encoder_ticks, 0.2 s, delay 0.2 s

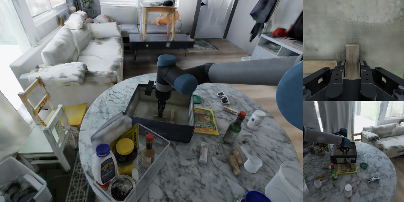R joints -191 -42 69 -117 -90 -49, 779 -11 38, 0 0 -100, 61 -79 0, 23. Camera 376 437 585, 57 -54 -62, -66 -75 4
-123,1572,2830,716,1026,1495,23

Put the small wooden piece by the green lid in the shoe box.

-126,1568,2830,722,1026,1492,38
